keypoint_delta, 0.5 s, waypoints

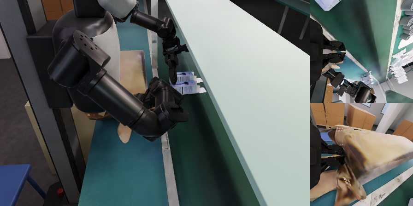R -137 749 992, -52 66 54, 76 64 -6, 2. L 105 669 1121, 6 62 -78, -44 -69 -58, 3. Camera 818, 0 58 81, 100 0 0

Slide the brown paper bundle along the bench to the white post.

R499481522498487512505493513 L500500500498497498502503503
